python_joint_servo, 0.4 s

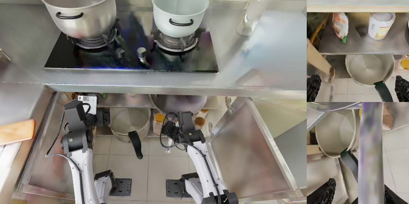R joints 11 60 44 -42 -20 41, 248 -85 395, 43 42 -80, -28 -78 -56, 52. L joints 18 52 64 -49 15 11, 275 232 548, 81 -2 -59, -2 -100 0, 94. Camera -102 -16 1218, 54 0 -84, 2 -100 1
right.servo_j([0.193, 1.047, 0.766, -0.730, -0.343, 0.712])
right.gripper.move(0.052)
left.servo_j([0.310, 0.915, 1.122, -0.861, 0.268, 0.188])
left.gripper.move(0.094)

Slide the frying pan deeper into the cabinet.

right.servo_j([-0.074, 0.979, 0.549, -0.348, -0.795, 0.959])
